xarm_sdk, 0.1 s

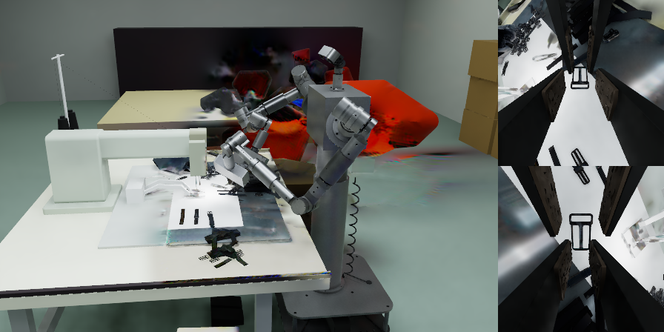R 369 -50 89, 47 13 -87, 77 -55 33, 18. L 386 -21 100, -15 -65 -74, -77 55 -33, 34. Camera 504 1777 839, -9 -93 -34, -99 10 0
right.set_servo_cartesian([369.3, -50.5, 89.3, 159.3, -21.0, 61.9])
right.set_gripper_position(196)
left.set_servo_cartesian([386.0, -21.1, 100.5, -156.3, -35.6, -139.7])
left.set_gripper_position(372)

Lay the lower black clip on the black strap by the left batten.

right.set_servo_cartesian([369.3, -50.5, 89.2, 159.2, -21.0, 62.0])
right.set_gripper_position(161)
left.set_servo_cartesian([386.0, -21.1, 100.5, -156.2, -35.6, -139.7])
left.set_gripper_position(336)
